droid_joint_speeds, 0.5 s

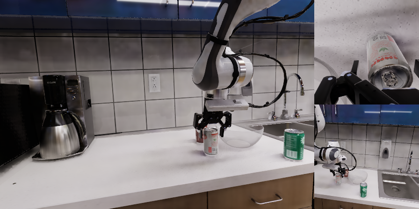R joints 2 22 -1 -127 -2 160 7, 598 16 74, 18 -1 -98, 10 99 1, 84. Camera 9 337 287, 98 -17 -11, -18 -98 -5

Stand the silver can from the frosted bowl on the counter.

[0.00, -0.38, 0.00, -0.05, 0.01, -0.34, -0.01, 0.00]
